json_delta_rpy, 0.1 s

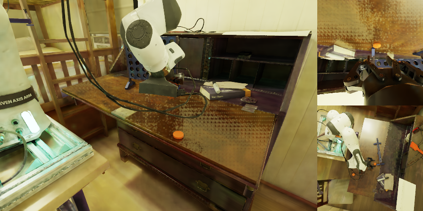R 484 -273 56, 77 21 -61, -28 96 -2, 63. Camera -79 -630 269, 72 54 -43, 60 -80 -1

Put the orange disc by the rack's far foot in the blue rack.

{"arm": {"position": {"x": 0.3, "y": 0.4, "z": 0.1}, "grip": 0.71}}
